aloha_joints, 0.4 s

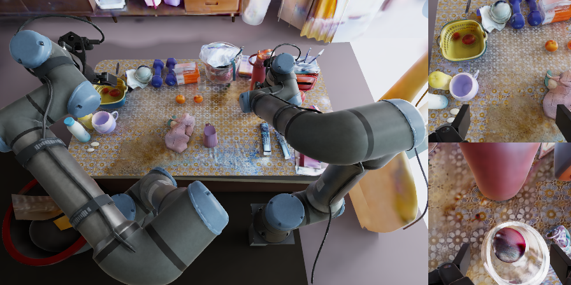R joints -75 -97 -119 -32 84 15, 579 -297 139, 37 -2 -93, -4 -100 0, 84. L joints -45 -53 -111 -84 70 41, 375 337 418, 49 0 -87, -2 -100 -2, 88. Camera -183 -45 1019, 49 0 -87, 0 -100 0
[-0.792, -0.929, -1.932, -1.467, 1.224, 0.719, 1.00, -1.317, -1.700, -2.084, -0.555, 1.465, 0.253, 0.96]

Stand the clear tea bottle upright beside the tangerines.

[-0.792, -0.929, -1.932, -1.467, 1.224, 0.719, 1.00, -1.318, -1.715, -2.087, -0.539, 1.466, 0.252, 0.50]
